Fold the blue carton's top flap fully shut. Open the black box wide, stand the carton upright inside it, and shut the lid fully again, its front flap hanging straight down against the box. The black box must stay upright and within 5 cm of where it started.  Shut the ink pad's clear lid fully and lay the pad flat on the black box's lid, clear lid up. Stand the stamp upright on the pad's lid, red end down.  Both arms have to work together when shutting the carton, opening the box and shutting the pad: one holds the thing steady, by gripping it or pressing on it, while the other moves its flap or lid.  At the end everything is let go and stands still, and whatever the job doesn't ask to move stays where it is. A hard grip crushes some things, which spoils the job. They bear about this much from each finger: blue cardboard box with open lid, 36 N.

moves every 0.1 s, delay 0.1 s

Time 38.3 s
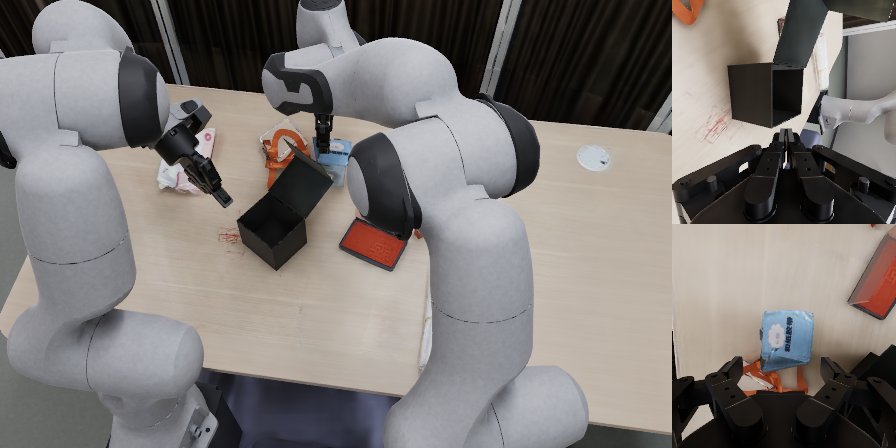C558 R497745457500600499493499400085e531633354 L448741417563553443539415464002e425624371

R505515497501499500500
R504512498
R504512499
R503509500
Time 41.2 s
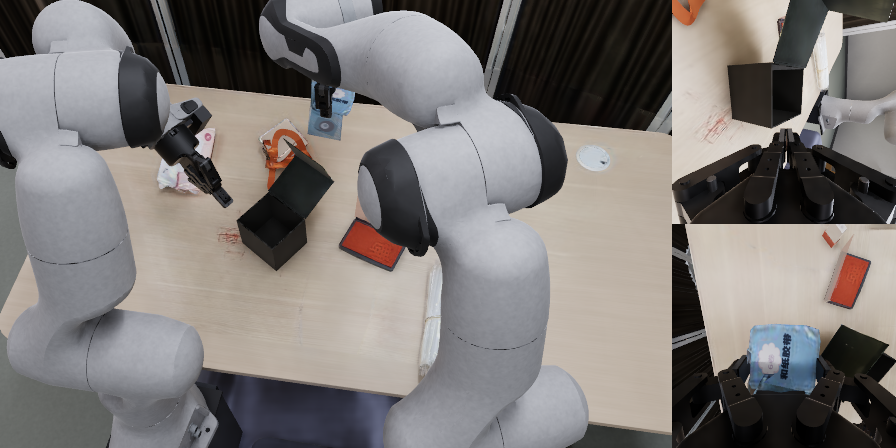C558 R499713457500600500477500403069e534624344 L448741417563553443539415464002e425624371

R498466497500505500490
R497466495500505500490
R497471494500505500490
R493475488499506500490
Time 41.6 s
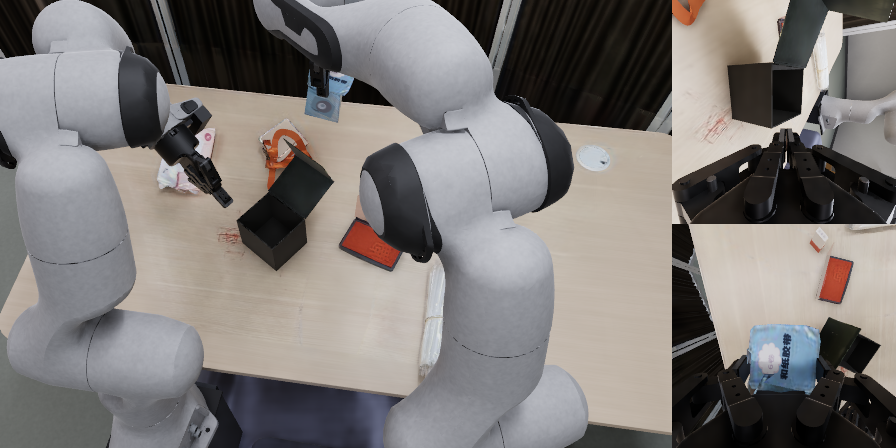C558 R498697455500600500469500405069e534621340 L448741417563553443539415464002e425624371

R488478481500506500490
R491485484500504500490
R489491480500504500490
R488499476499505500490
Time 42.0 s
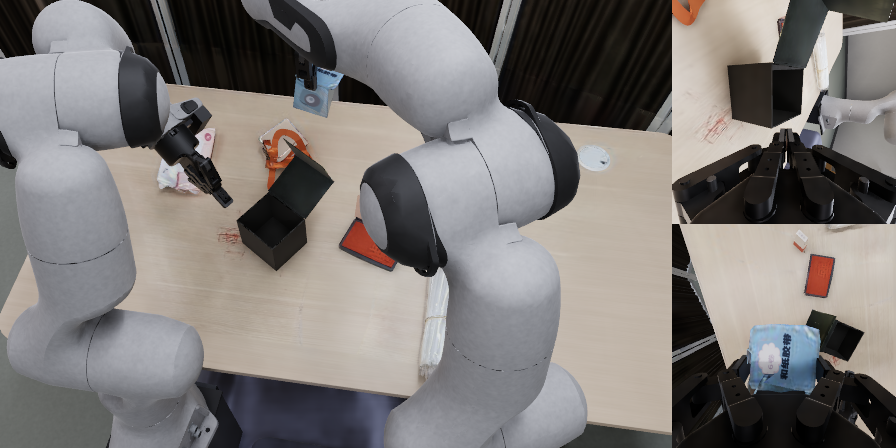C558 R495690450500600500463500407069e534619336 L448741417563553443539415464002e425624371

R483497474500504501490
R483496473501504501490
R485500472500505500490
R482503470500505500490
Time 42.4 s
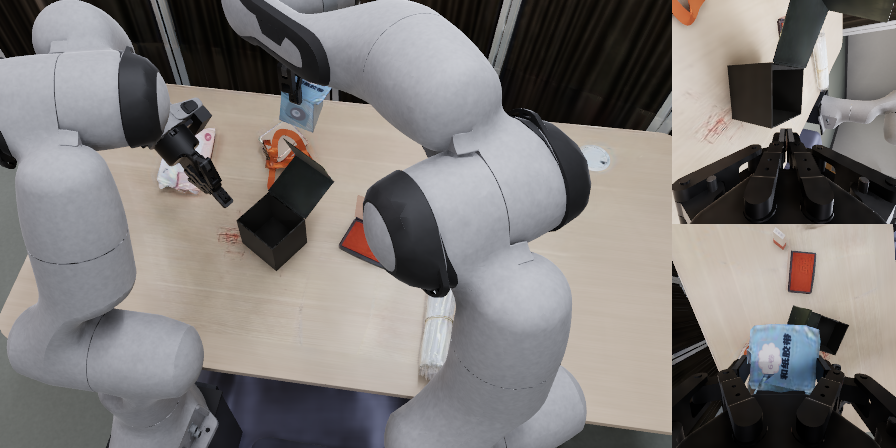C558 R487690438500600499457499410069e534615328 L448741417563553443539415464002e425624371

R481504470501506500490
R484508471501506500490
R487510477501504500490
R487516480501505501490
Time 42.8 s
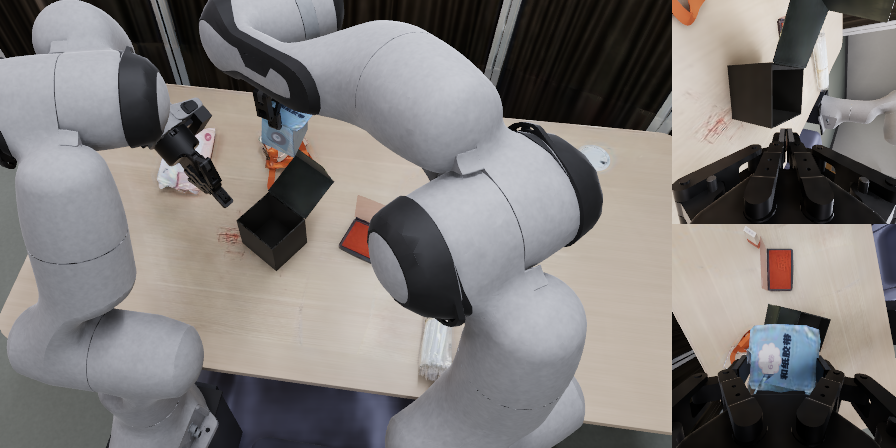C558 R479693426501600500450500413069e534613321 L448741417563553443539415464002e425624371

R490521481500506501490
R492521483500504500490
R492523488501504500490
R494526490501505500490
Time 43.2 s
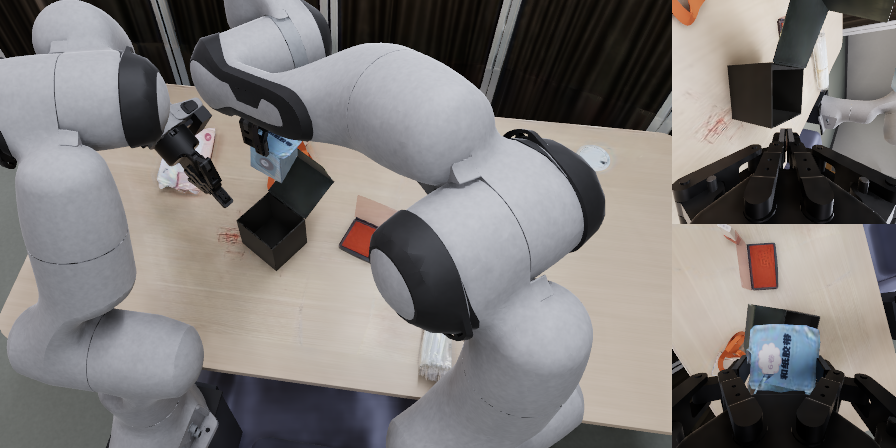C558 R476700421500600499445500416069e534612319 L448741417563553443539415464002e425624371

R495531489500505500490
R494532490500505500490
R494530491501505500490
R495530492501504500490
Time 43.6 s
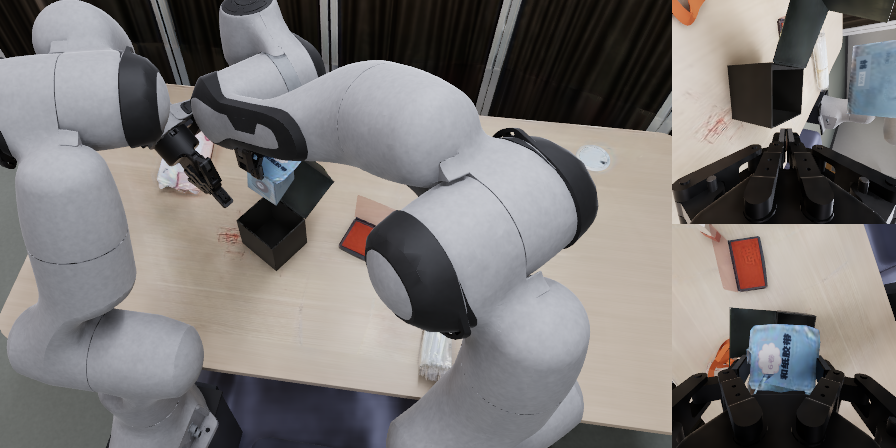C558 R473715416500600499438500421069e533612320 L448741417563553443539415464002e425624371

R496519494
R497514496500503501490
R498512496501503500490
R497516495500502500490
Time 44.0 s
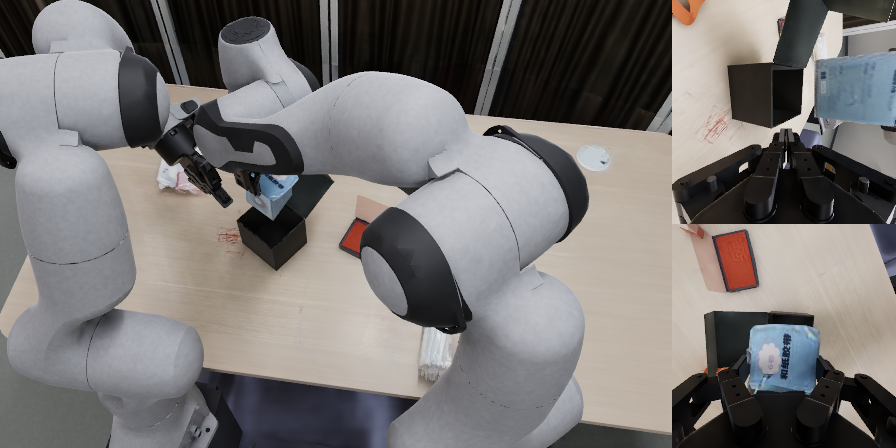C558 R472722414500600499436500424069e532613322 L448741417563553443539415464002e425624371

R497513496500502500490
R499509498
R499507498501502501490
R499507497
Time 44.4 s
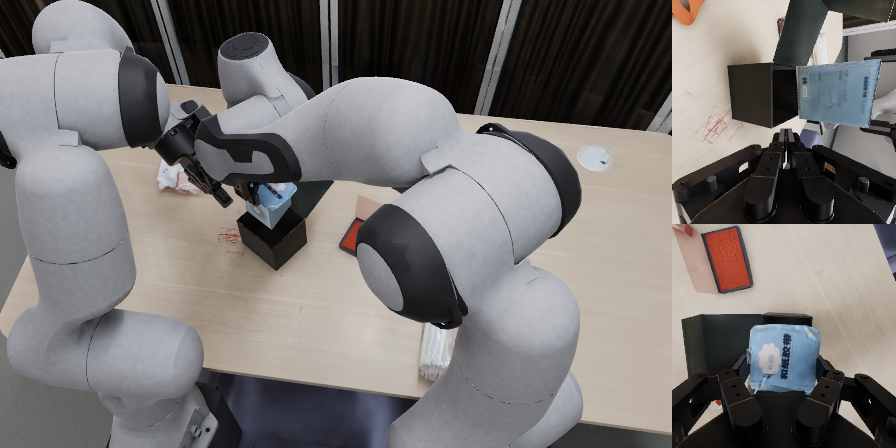C558 R471727413500600499434500425069e531614323 L448741417563553443539415464002e425624371

R498507497
R498506497
R498506499500502500490
R499504499
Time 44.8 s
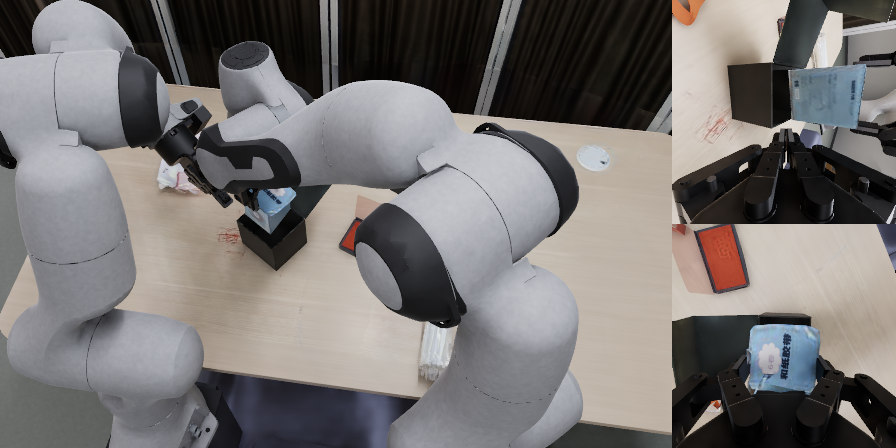C558 R470729412500600499433500426069e531614323 L448741417563553443539415464002e425624371

hold
hold
hold
R500508499500499500490
R501517498500498500490
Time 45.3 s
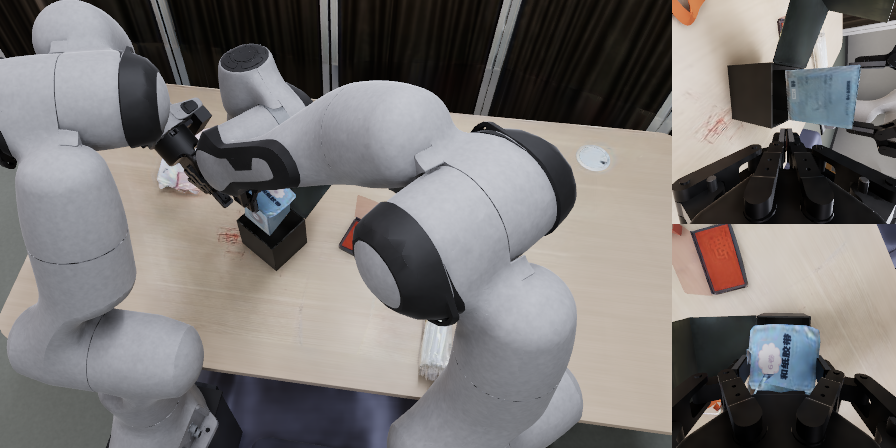C558 R470730412500600499433500426069e530615325 L448741417563553443539415464002e425624371

R500527499
R499528502
R499517502
R500513502
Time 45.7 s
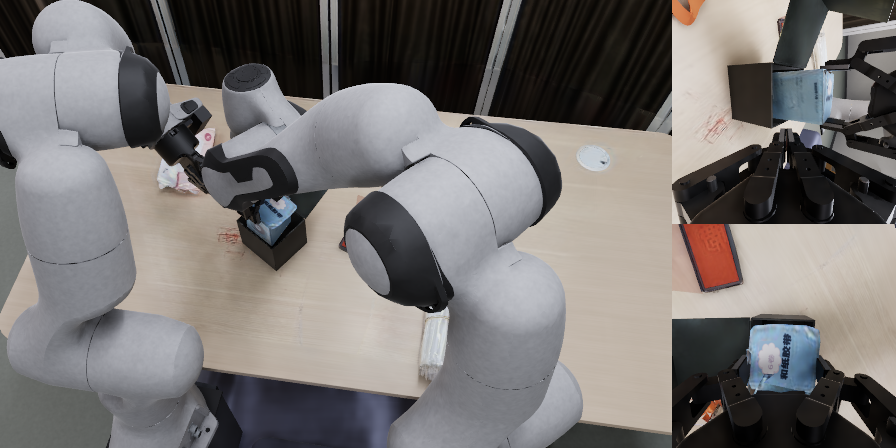C558 R470741412500600499434499425069e528616329 L448741417563553443539415464002e425624371

R499512502
R499516503
R499514503
R499508502
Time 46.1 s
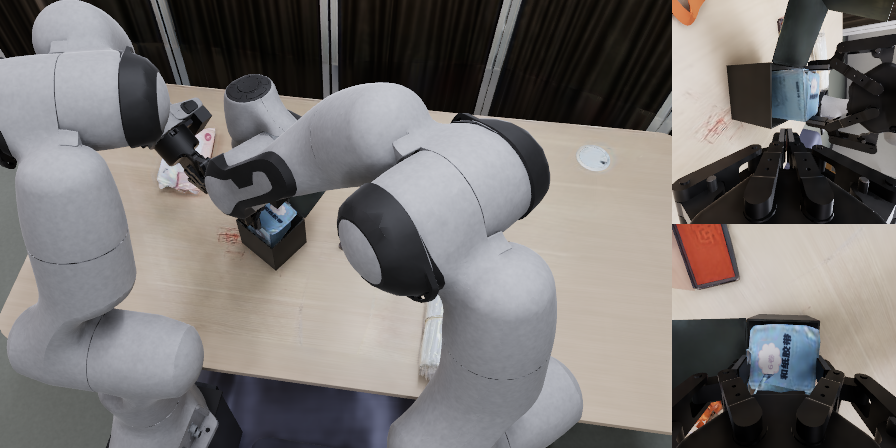C558 R469746412500600499434499425069e527618332 L448741417563553443539415464002e425624371

R499506501
R499508501
R500508502
R500507502
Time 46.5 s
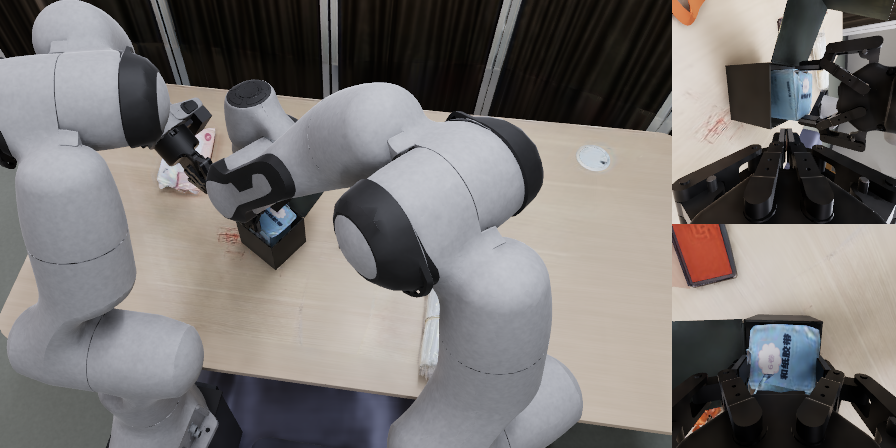C558 R469749412500600499434499425069e526619333 L448741417563553443539415464002e425624371

R499506502
R499504501
hold
hold
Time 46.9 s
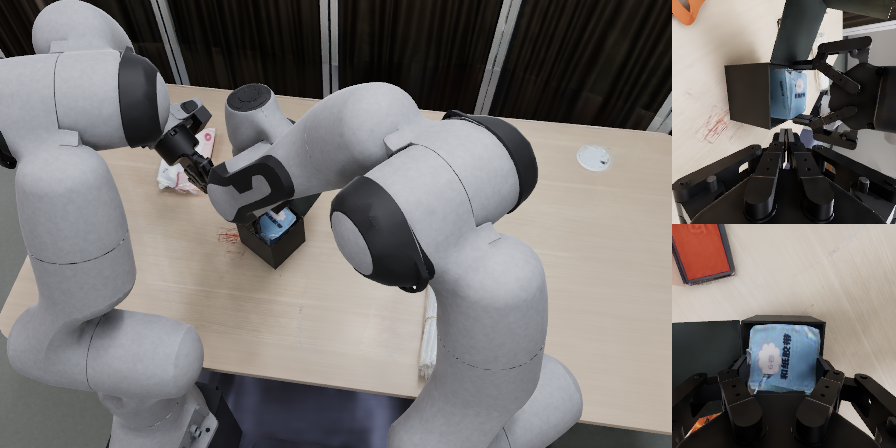C558 R469751413500600499434499425069e525620335 L448741417563553443539415464002e425624371

hold
R500499501499500498490
R499499502496500495490
R498499503495500494490
R497500504495500494490
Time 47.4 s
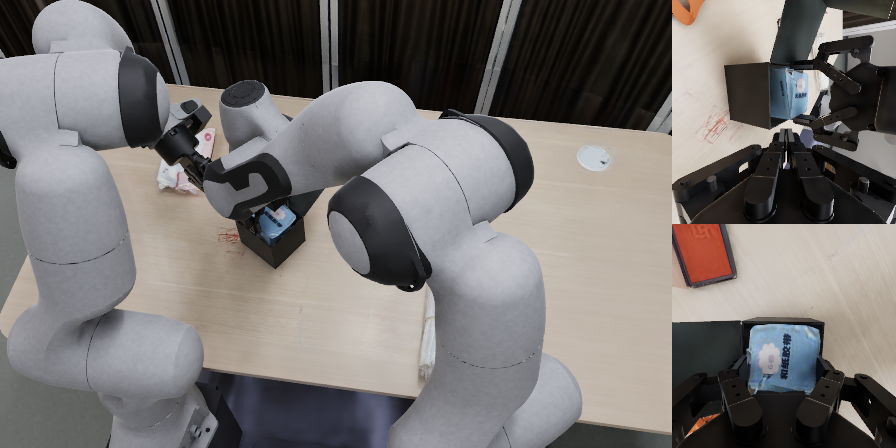C558 R468750413505600495434500425069e524621336 L448741417563553443539415464002e425624371

R499501502497500497490
hold
hold
hold
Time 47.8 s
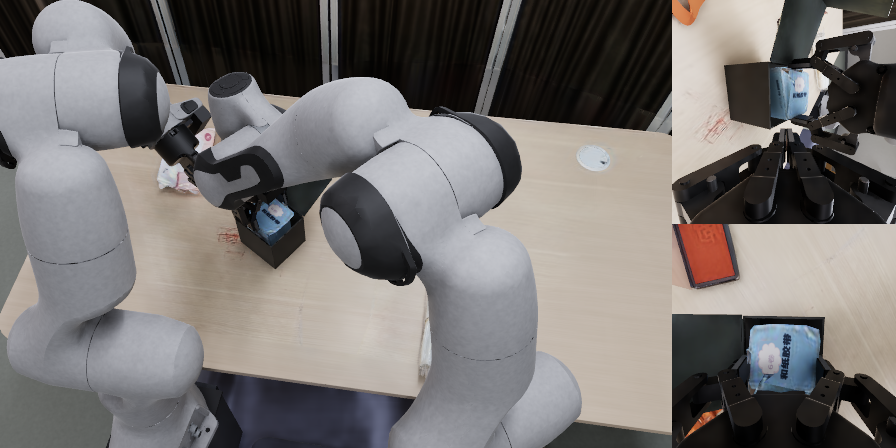C558 R468750414508599493434500425069e523623338 L448741417563553443539415464002e425624371

hold
R500500499500500500514
R501500499500500500513
R501498499500500500513
R500496500500500500505
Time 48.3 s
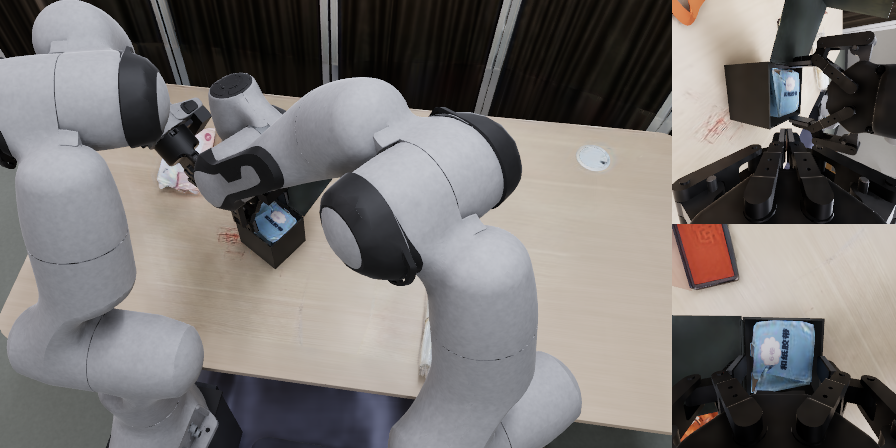C558 R468750414508599493434500425082e523622337 L448741417563553443539415464002e425624371

R500481500500500500460
R500468500499500501460
R499472500499500501460
R500475499498500501460
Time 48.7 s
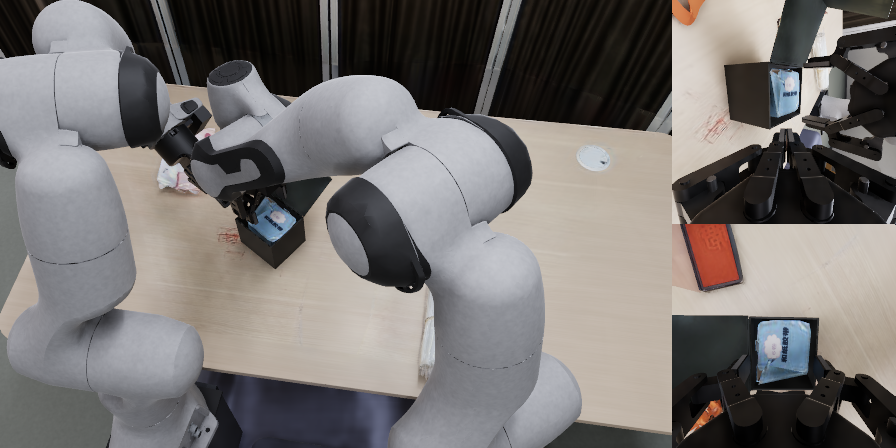C558 R468742414507600493434499425065e525620335 L448741417563553443539415464002e425624371

R499475499497500502460
R499466500497500503460
R501462500497500504460 L504503498
R501467500497500504467 L507507495500498500499
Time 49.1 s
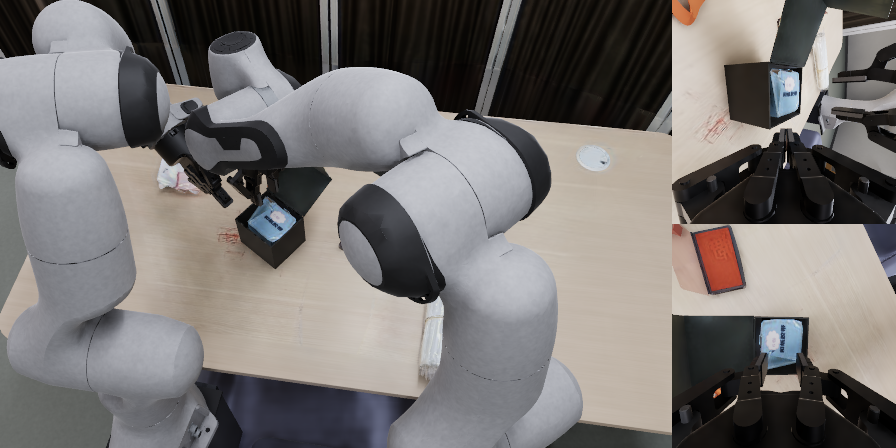C558 R468728414502599489434493425024e528617330 L448741417563553442539415465002e426623371

R501472502497500503476 L508508495
R506471507496500503486 L512508491501498500499
R510473512496500504495 L518507489501498500499
R509483510497500503500 L514506491
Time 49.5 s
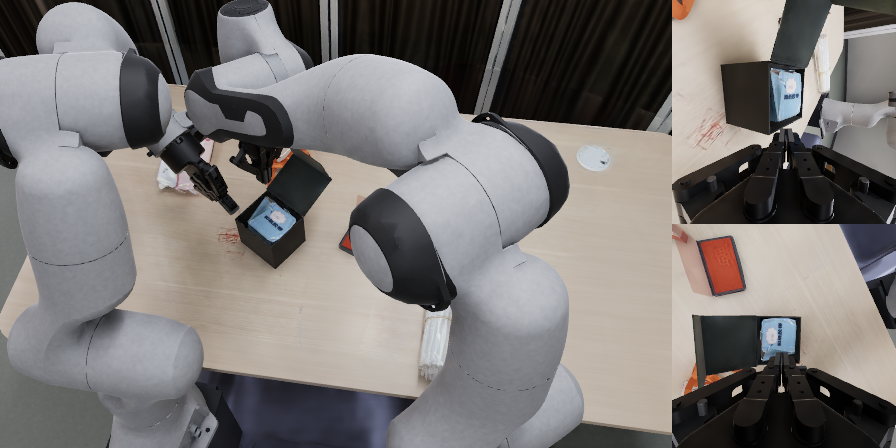C558 R470718416497599485434487426001e530616328 L452744414564553444540415465002e426623370

R512489513497500503500 L509505493
R514493518497499504500 L506503495
R515491520497500503499 L507503494
R517495520497500502499 L505506497
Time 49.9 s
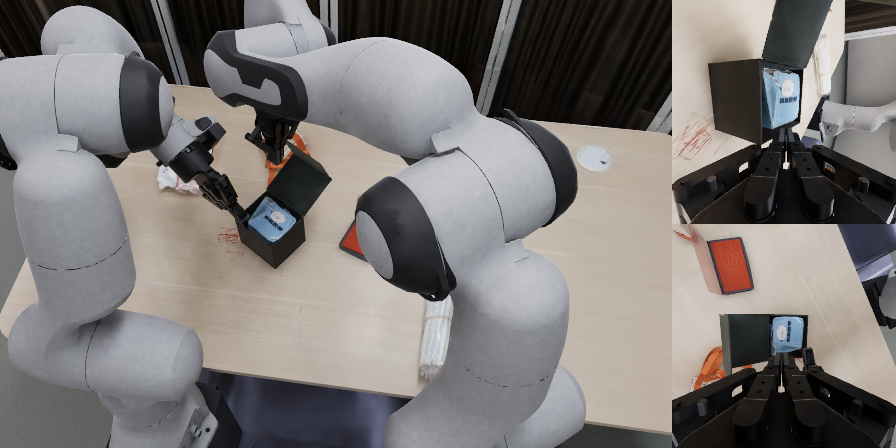C558 R478713424491598481435480427001e532617331 L456747410564553445540415466002e427622369

R514499519497499503499 L501507501
R520500525497500504499 L500509502
R524501527496500504499 L500506502
R518502525496500503499 L500503502
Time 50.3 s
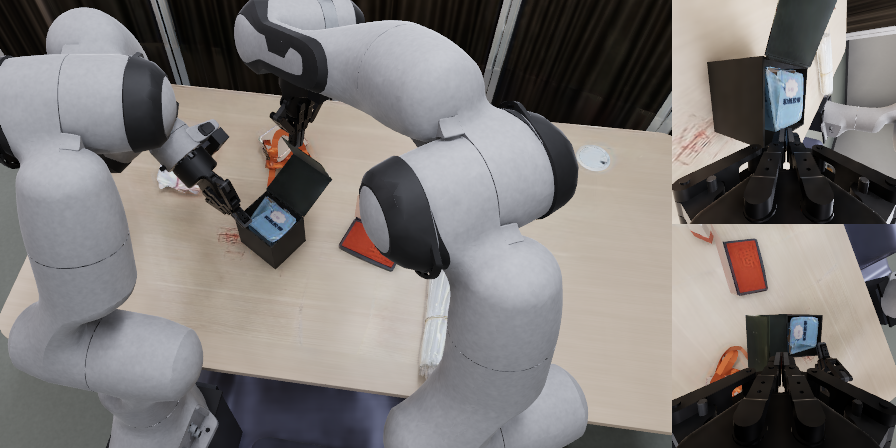C558 R486713433486596477436474428001e534620338 L456748410565553445540415466002e428623369

R513502520497500503499 L500503501
R515510519497500504499 L500503501
R514518517496500504499 L500503501
R510529513496499505499 L500503501
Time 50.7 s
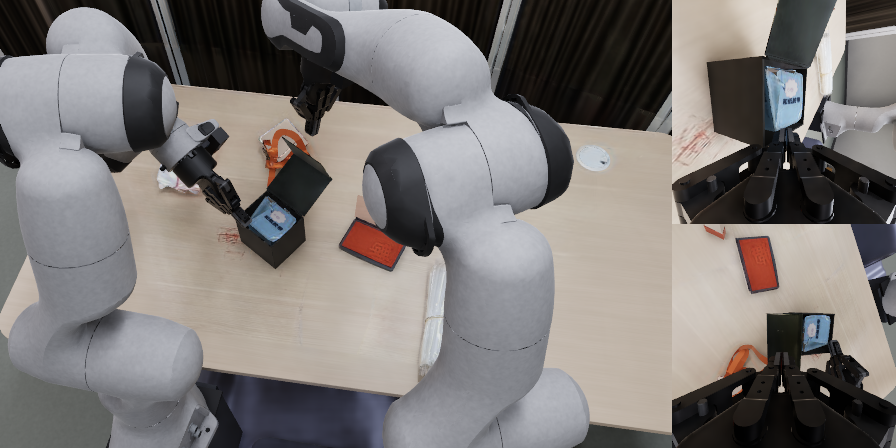C558 R492718441481594473437467429001e535625346 L457748410565553445540415466002e428623369

R505533509496499505499 L500503501
R501523503497500503499 L500503501
R499522502498500502499 L500503501
R499527502498500503499 L500503501
